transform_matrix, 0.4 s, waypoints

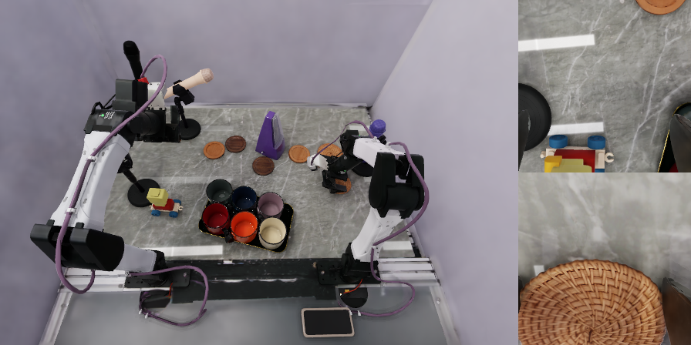R 339 -301 17, 2 36 -93, 100 -3 1, 88. L 357 273 276, 66 -5 -75, -6 -100 1, 88. Camera -124 7 858, 51 -3 -86, -2 -100 2
right matrix: 0.022 1.000 0.022 0.339 0.931 -0.029 0.364 -0.301 0.365 0.012 -0.931 0.017; gripper: 0.088
left matrix: 0.746 -0.065 0.663 0.357 -0.040 -0.998 -0.052 0.273 0.665 0.012 -0.747 0.276; gripper: 0.088

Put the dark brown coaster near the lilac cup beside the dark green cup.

right matrix: -0.022 0.998 0.057 0.339 0.941 0.002 0.339 -0.292 0.338 0.061 -0.939 0.041; gripper: 0.089
left matrix: 0.760 -0.110 0.641 0.372 -0.083 -0.994 -0.073 0.219 0.645 0.002 -0.764 0.233; gripper: 0.089
